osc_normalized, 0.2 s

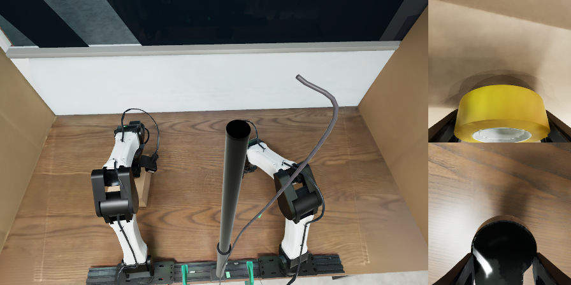R 367 -113 69, 18 4 -98, 20 -98 -1, 46. L 345 333 122, -11 37 -92, -98 -19 4, 55. Camera -119 28 1008, 56 -4 -83, -5 -100 1

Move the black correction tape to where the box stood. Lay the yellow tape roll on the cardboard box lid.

[0.007, 0.158, -0.009, -0.003, -0.002, -0.006, 0.38, 0.000, -0.001, -0.080, 0.006, 0.010, 0.001, 0.18]
